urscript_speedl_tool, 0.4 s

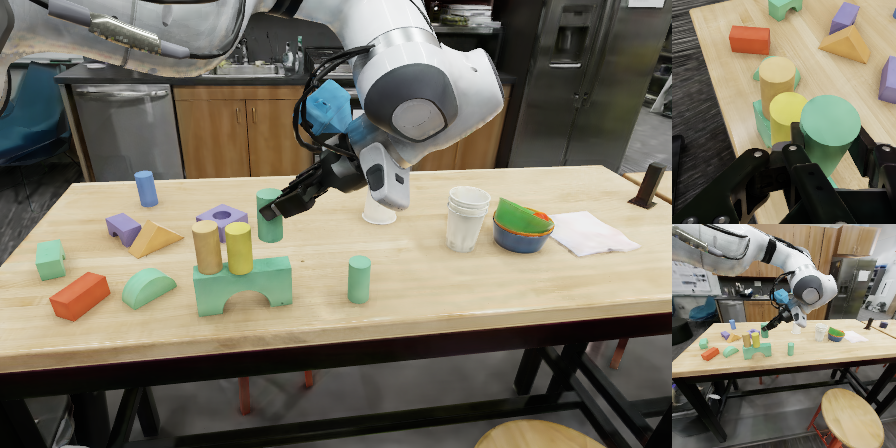R -83 303 579, -77 61 20, 25 0 97, 37. Camera 487, 1 50 87, 100 -3 0

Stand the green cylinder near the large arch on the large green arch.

speedl(in_tool([-0.018, -0.001, 0.016, 0.00, 0.00, 0.00]), a=5)
rq_move(254)
